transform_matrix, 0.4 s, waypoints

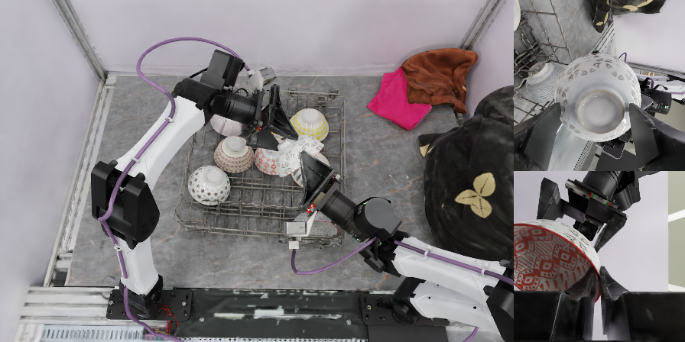R 252 -50 301, 58 79 20, -32 -1 95, 6. L 318 -12 276, -4 -89 -46, -19 -44 88, 73. Camera -143 26 978, 48 2 -88, 2 -100 -2
right matrix: -0.747 -0.320 0.582 0.252 0.616 -0.007 0.787 -0.050 -0.248 0.947 0.202 0.301; gripper: 0.006
left matrix: 0.981 -0.193 -0.038 0.318 -0.121 -0.441 -0.889 -0.012 0.155 0.876 -0.456 0.276; gripper: 0.073

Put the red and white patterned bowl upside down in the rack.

right matrix: -0.755 -0.288 0.588 0.253 0.610 0.018 0.792 -0.049 -0.239 0.957 0.162 0.288; gripper: 0.000
left matrix: 0.977 -0.213 0.001 0.328 -0.096 -0.445 -0.890 -0.010 0.190 0.870 -0.455 0.275; gripper: 0.074
